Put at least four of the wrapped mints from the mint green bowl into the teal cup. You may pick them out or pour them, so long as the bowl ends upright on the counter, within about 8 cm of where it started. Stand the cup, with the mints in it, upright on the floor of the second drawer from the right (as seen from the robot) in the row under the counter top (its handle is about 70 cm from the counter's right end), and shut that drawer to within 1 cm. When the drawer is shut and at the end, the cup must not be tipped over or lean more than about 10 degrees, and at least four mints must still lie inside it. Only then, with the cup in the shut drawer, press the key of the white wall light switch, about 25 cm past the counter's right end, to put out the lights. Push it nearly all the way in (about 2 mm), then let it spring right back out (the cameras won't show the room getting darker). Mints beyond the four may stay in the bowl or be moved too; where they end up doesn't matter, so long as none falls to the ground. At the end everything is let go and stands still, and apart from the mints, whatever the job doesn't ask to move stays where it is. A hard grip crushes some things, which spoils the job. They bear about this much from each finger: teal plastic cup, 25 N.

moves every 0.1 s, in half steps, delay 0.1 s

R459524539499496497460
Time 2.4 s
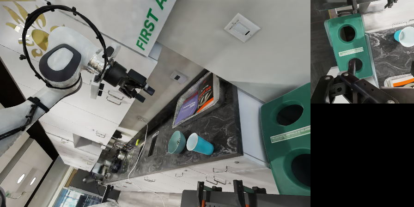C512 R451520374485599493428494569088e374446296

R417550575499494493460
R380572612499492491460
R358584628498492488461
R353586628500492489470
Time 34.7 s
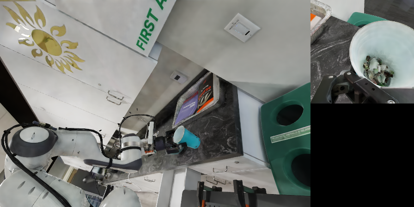C512 R411590407573569495492500400083e375451339

R503484488
R503492493498502495500
R504492495498502495500
R501492498
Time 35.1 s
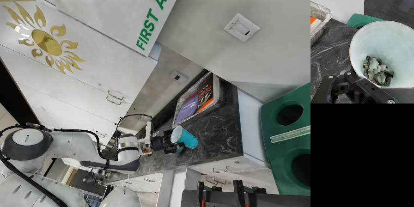C512 R411589405573568494492500400083e375450336

R499494502
R498494504
R499496506
R501496507
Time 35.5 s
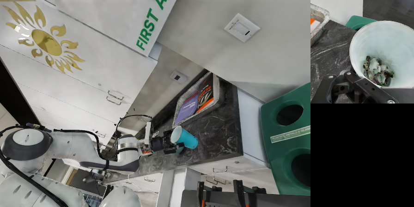C512 R411588405574567494492499400083e375450336

R502498505
R500500504
R501500503
hold
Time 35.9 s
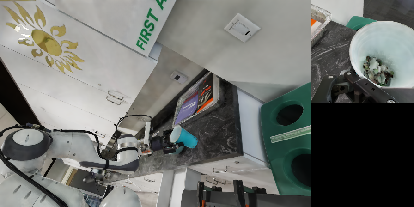C512 R411587405574567494492500400083e374450335

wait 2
R451498518500478500500
R400494535500456500500
R353490552500436500500
R328486561502424501500
R324486559502420501500
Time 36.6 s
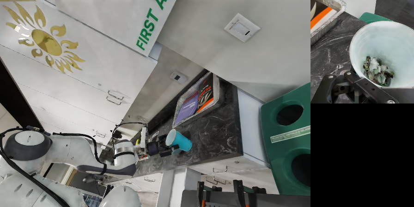C512 R398586411574567507510499400083e372450335

R329486557501420503500
R333490554499420502500
R335494555499420502500
R332500556499420502500
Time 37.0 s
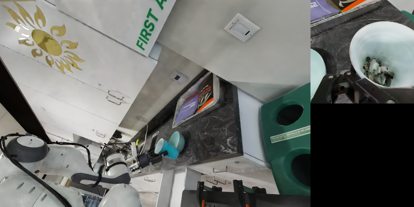C512 R371584420566566535547500412083e367450332

R327506558499420502500
R324518559497422501500
R321530558497426503500
R319546557495428502500
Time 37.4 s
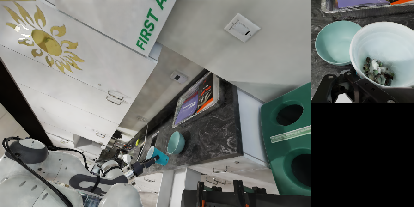C512 R343582429546565561579501439083e364450333

R317556556493430501500
R317566556493432501500
R315572555493432501500
R313576555493430501500
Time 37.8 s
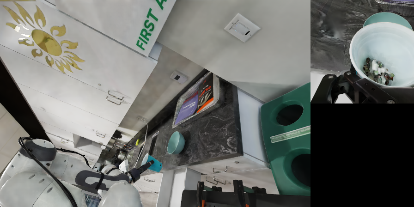C512 R318586437525564572595500468083e358455341

R312580552493430501500
R324600549493432501500
R338620543491434501500
R377648534491452501500
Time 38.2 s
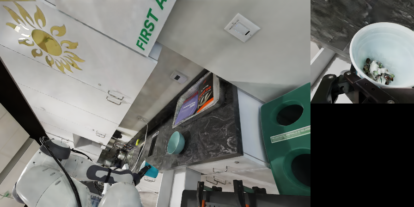C512 R294594444501564577600499500083e352464352

R409668524490470502500
R440682513489484504500
R456686505491490507500
R470682504493494506500
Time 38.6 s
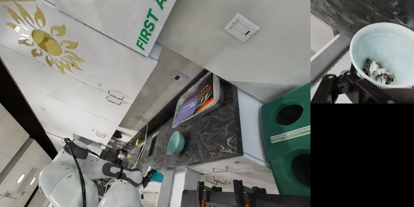C512 R286611448494565576599497511083e347477363

R475680502495496507500
R477670503495498507500
R478660501497498507500
R480644502496498509500
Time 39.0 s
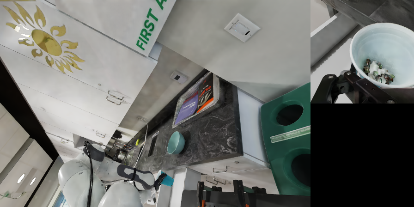C512 R285634449494566575599496511083e342493372

R480630502496496509500
R483610499497496507500
R486594498497496507500
R485578496497498507500
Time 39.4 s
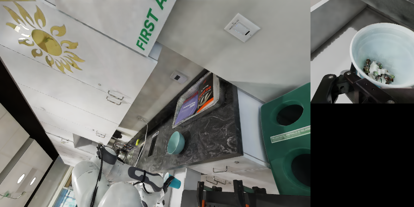C512 R284651450493566575599497511083e340508377

R485568494497498507500
R487560490497496507505
R488556486497496507505
R492552479496496505505
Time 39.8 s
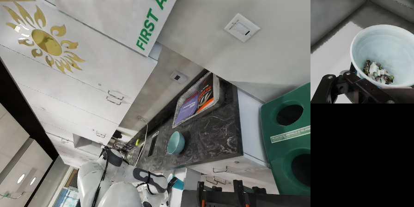C512 R283656451493566575599497511086e339513378

R493550475496496505500
R494530463496496505500
R496512453498498506500
R499494443497498507500
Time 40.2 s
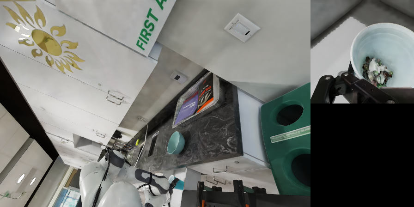C512 R283659450493566575599497512088e338516378

R502482435495498507500
R508458416496496505500
R511438403496496505500
R515424389496496505500
